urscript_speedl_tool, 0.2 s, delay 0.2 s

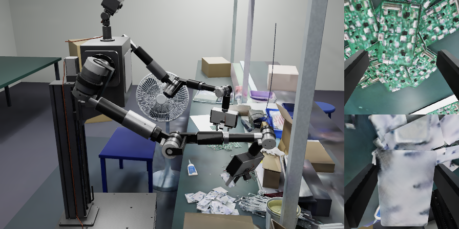R 255 776 1283, -37 90 24, -75 -14 -65, 43. L 292 811 1862, -5 99 12, -93 -9 35, 54. Base. Camera 883, 0 34 94, 100 0 0

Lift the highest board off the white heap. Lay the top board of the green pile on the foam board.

speedl(in_tool([0.000, 0.000, 0.000, 0.00, 0.00, 0.00]), a=5) # right
rq_move(158) # right
speedl(in_tool([0.005, -0.020, -0.004, 0.03, -0.04, 0.12]), a=5) # left
rq_move(85) # left
set_base([0.000, 0.000, 0.00])
